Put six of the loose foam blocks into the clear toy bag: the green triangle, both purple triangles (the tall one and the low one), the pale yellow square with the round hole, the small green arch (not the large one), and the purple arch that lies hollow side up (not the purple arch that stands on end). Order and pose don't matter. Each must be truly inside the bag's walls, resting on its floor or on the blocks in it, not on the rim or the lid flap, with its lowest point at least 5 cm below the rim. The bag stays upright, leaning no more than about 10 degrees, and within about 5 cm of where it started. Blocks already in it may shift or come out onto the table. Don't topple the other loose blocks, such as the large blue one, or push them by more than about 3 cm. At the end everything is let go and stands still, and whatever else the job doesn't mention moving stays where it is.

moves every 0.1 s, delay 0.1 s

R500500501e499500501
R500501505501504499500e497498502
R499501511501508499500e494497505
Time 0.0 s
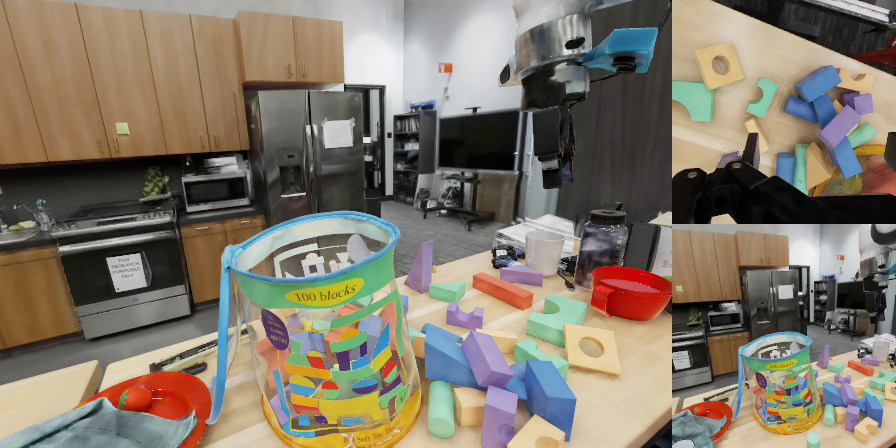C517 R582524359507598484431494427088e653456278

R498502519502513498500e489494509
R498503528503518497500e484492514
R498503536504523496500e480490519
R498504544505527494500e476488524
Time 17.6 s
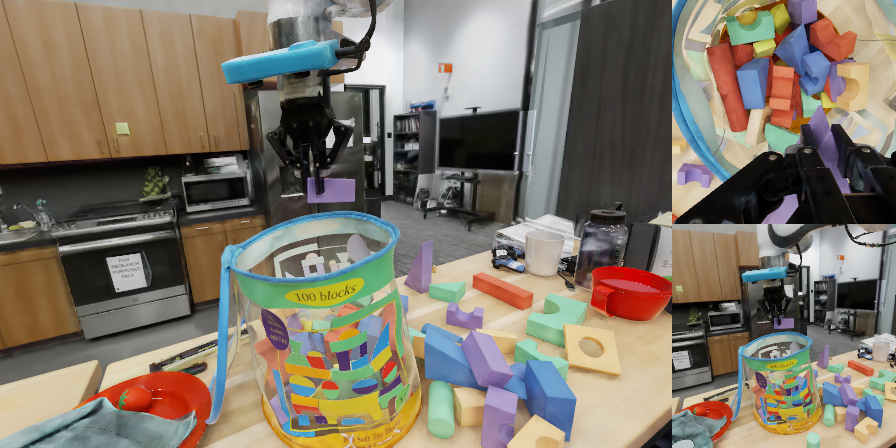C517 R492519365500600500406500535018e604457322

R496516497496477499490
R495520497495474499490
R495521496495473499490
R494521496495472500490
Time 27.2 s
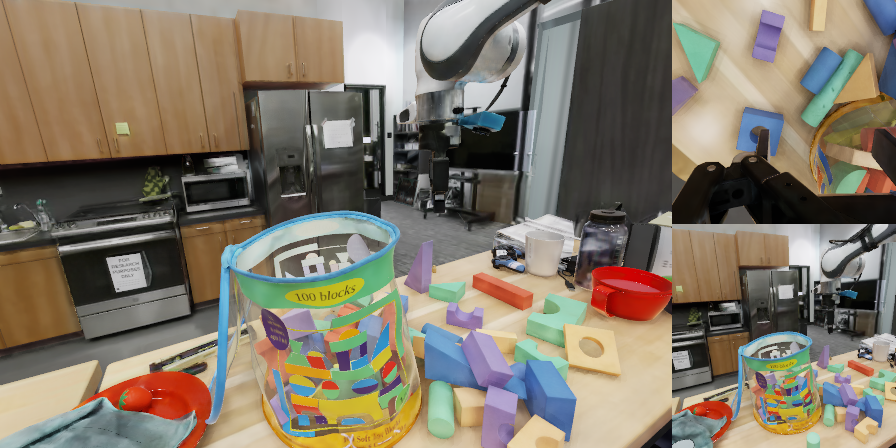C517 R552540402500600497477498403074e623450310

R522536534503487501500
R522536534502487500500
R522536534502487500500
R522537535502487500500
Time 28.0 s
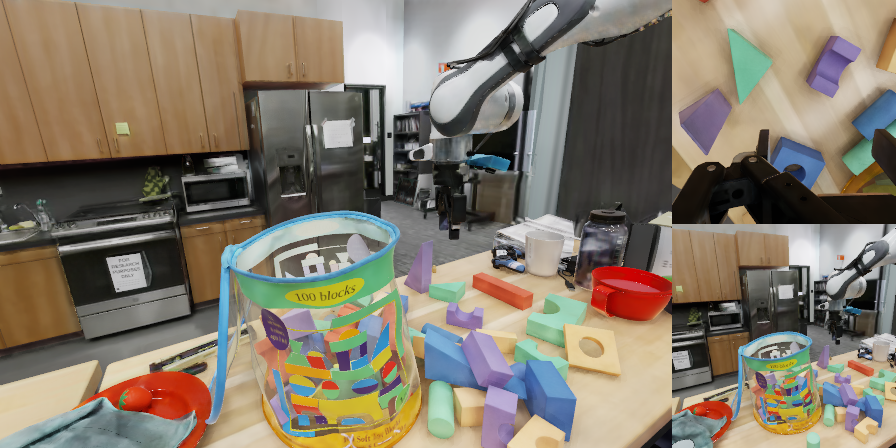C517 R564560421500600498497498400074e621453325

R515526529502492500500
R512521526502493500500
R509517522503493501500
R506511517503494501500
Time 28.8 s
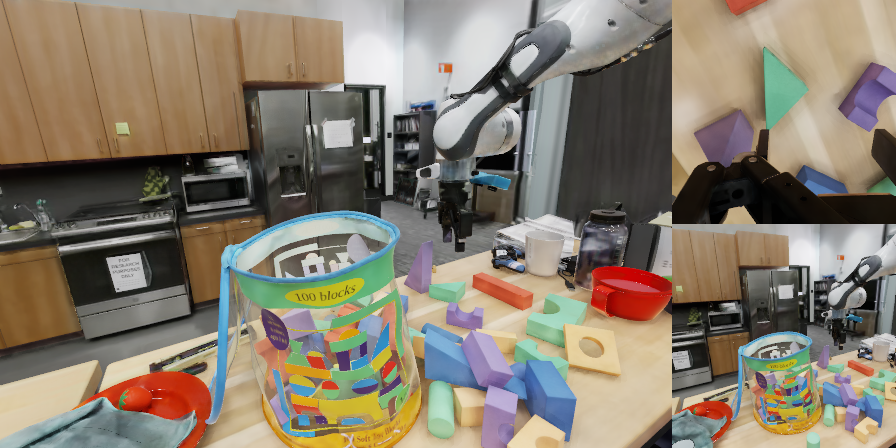C517 R570570430500600498504498400074e620456334

R506508513502497500500
R506508514503497500500
R506507513503497500500
R504505511503497500500
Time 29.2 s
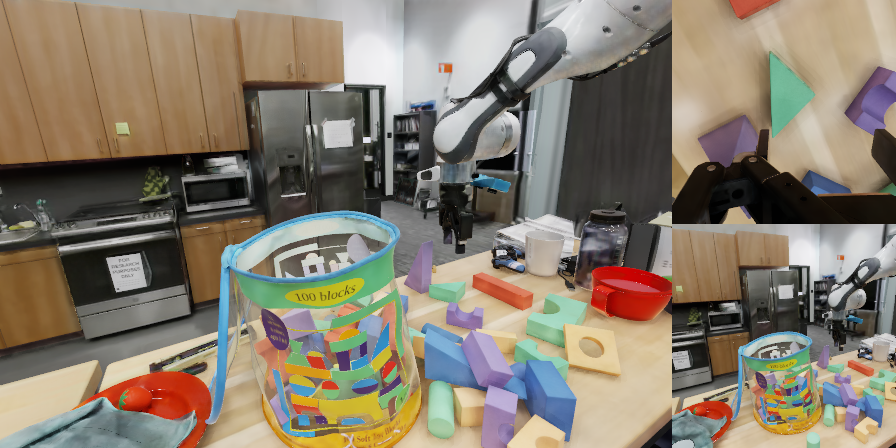C517 R571572432500600497504497400074e620457336

R503503509503497500500
R503502507503497500500
R503501507503497500500
R503501506503497500500
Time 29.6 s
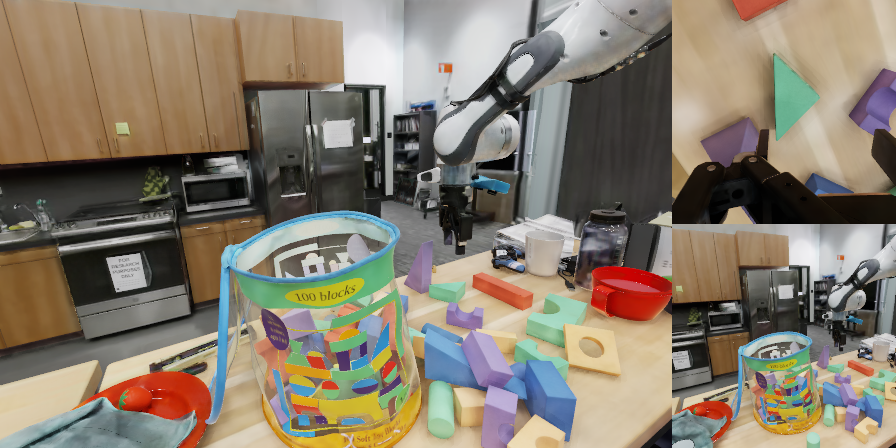C517 R572573433500600497504497400074e620457337

R503501506502497500500
R502501504502497500500
R501502502
hold
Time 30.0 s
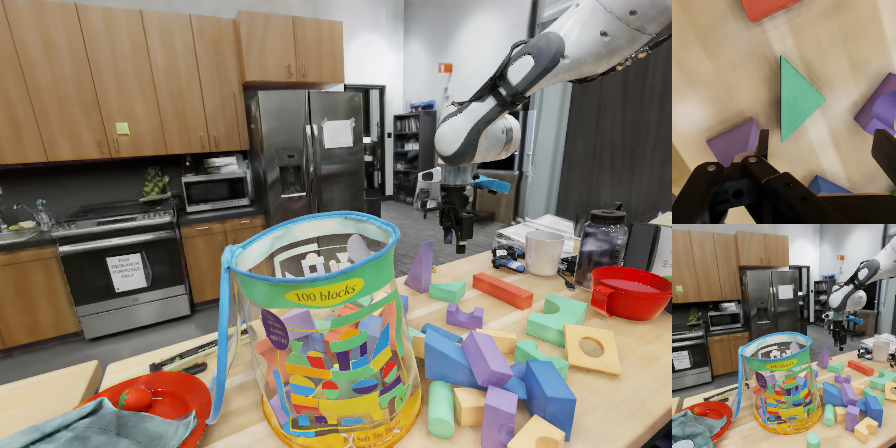C517 R573573435500600499506499400074e620457337

hold
R499501498
R500500498
R500500498
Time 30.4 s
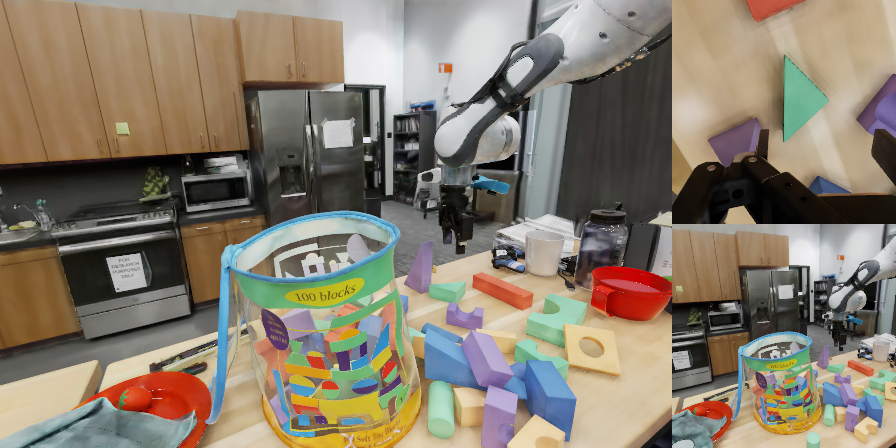C517 R572573435500600500507500400074e620458337

R501500498
hold
hold
hold
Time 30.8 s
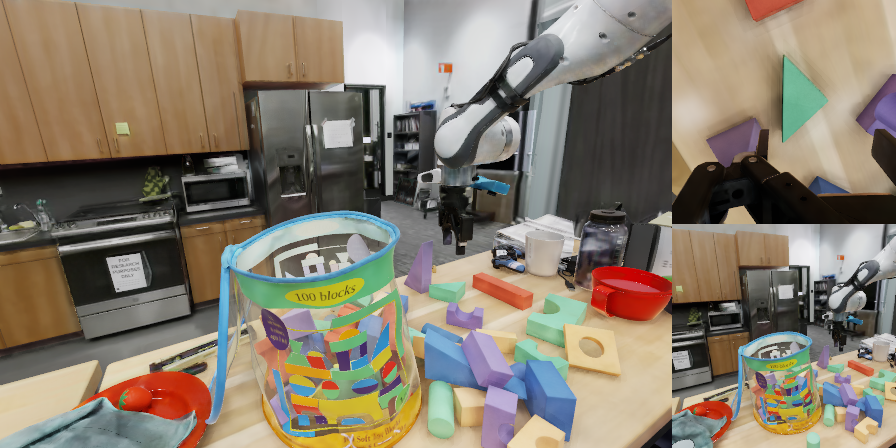C517 R572574435500600500507500400074e619458337

R500498499
R500498499
R500513499
R500528500
R500542500
R500539501
R499544502
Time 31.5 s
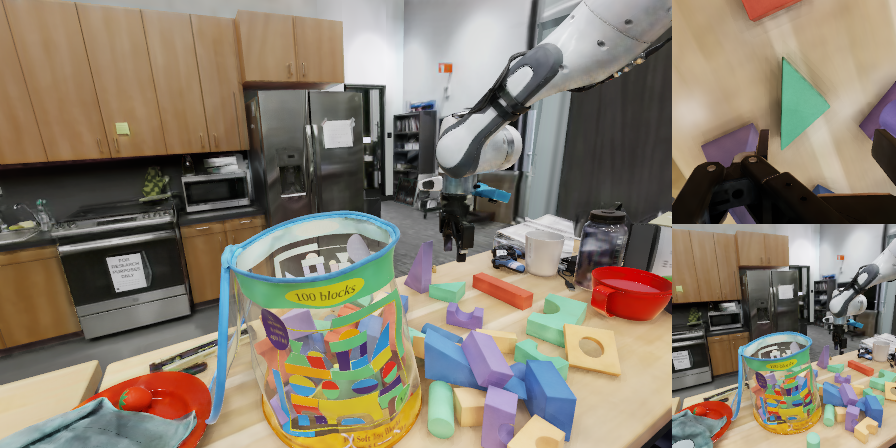C517 R573580434500600500508500400074e619459339

R498545503
R497549504
R497549503
R497547503
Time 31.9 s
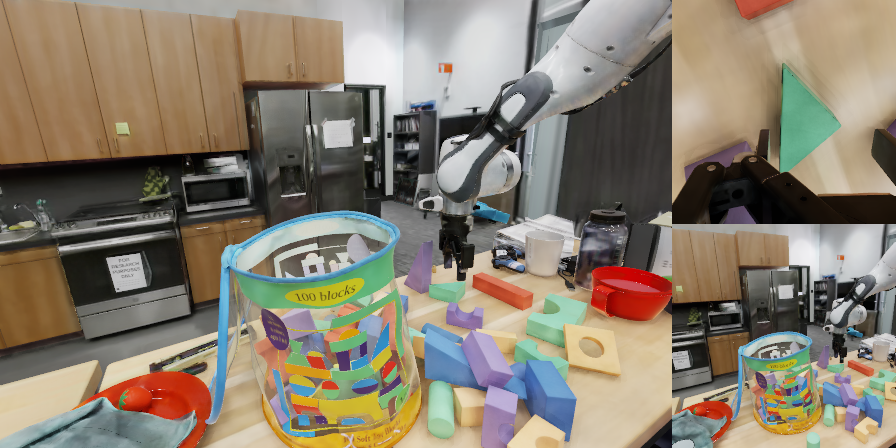C517 R573592434500600500509500400074e618462345

R497538503499503500500
R497529504500503500500
R497517504500503500460
R497509505500503500460
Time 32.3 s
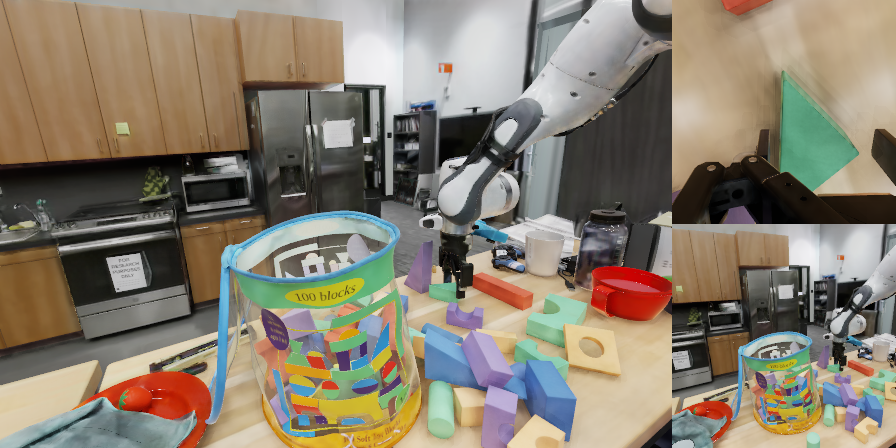C517 R573603433500600500508500400073e616466350

R497504504500503500460
R497502504500503500460
R497502504500503500460
R498502504500502500460
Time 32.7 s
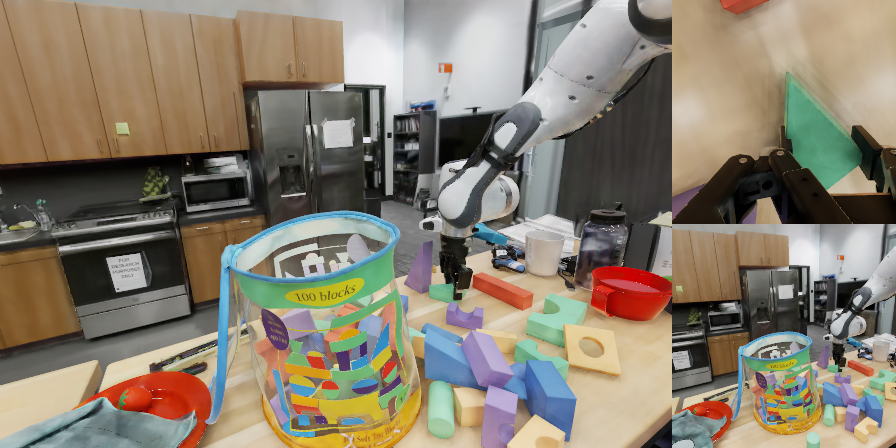C517 R573604434500600500508500400047e616467351

R498502504500502500460
R498502504500501500460
R498503503500501500460
R498503502
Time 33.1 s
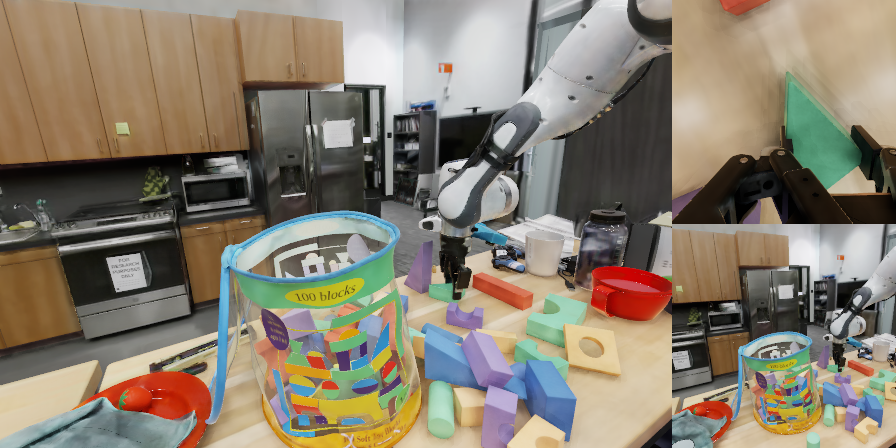C517 R573604434500600500506500400046e616467351

R499502501
R499502501
R499502501
R500480492
R501458484
R503448479
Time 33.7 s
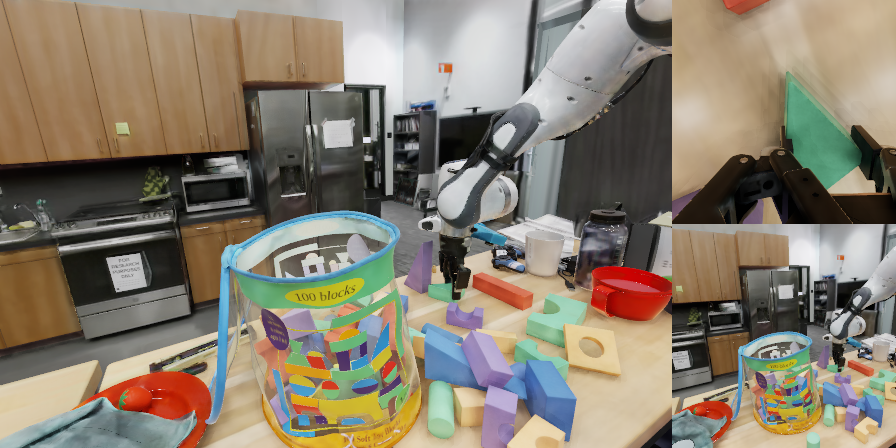C517 R572604435500600501506501400046e616467351

R506442474
R508454474
R510470475
R510484477
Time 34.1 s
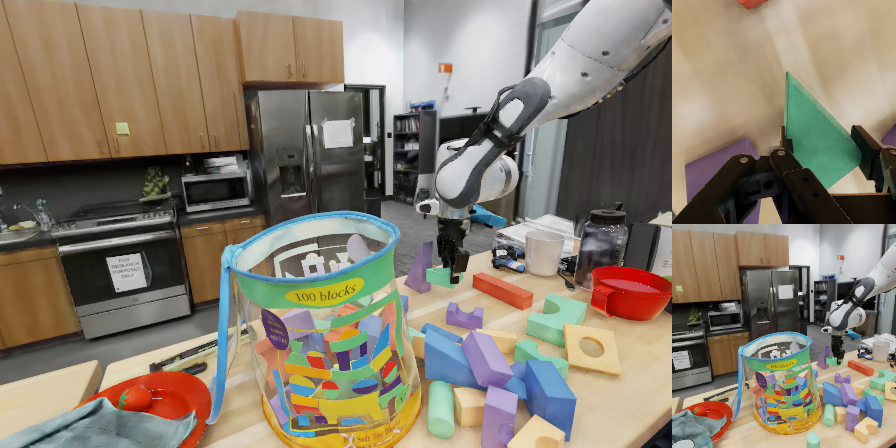C517 R571592434500600502507502400046e617462345

R509491479497501500490
R508493481497501501490
R506492485
R504492490
